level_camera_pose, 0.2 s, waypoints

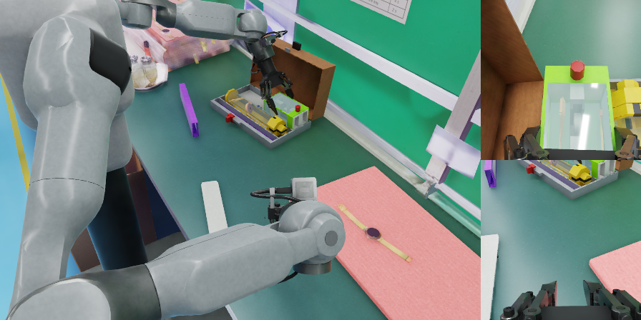R 98 667 611, -5 64 77, 100 0 6, 32. L 150 738 1117, 42 79 -44, -77 5 -64, 76. Camera 793, 0 66 76, 100 0 0
R525667403495564577600500506032 L538685529542579456423505436076

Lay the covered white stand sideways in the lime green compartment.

L537687529539580455423501436061
